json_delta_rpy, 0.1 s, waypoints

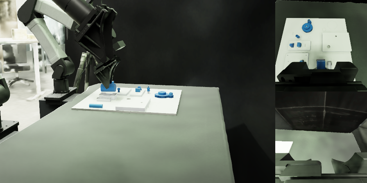R 337 -243 236, 75 2 -66, 3 -100 1, 73. L 210 224 64, 54 -1 -84, -1 -100 1, 29. Camera 558 -1025 333, -17 96 -22, 98 18 0

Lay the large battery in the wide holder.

{"right": {"position": {"x": -0.3, "y": 0.2, "z": -0.7}, "rotation": {"roll": 0.1, "pitch": 0.2, "yaw": 0.0}}, "left": {"position": {"x": -3.2, "y": 0.7, "z": -10.4}, "rotation": {"roll": 0.8, "pitch": 2.9, "yaw": -0.1}, "grip": 0.00}}
